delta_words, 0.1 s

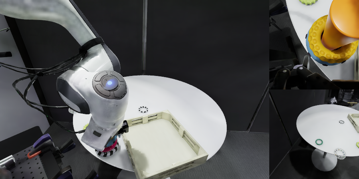R -108 439 382, -17 91 39, 92 1 39, 88. Camera 536, 0 49 87, 100 0 0

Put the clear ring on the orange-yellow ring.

R right 3 up 49 near 9 ccw 1
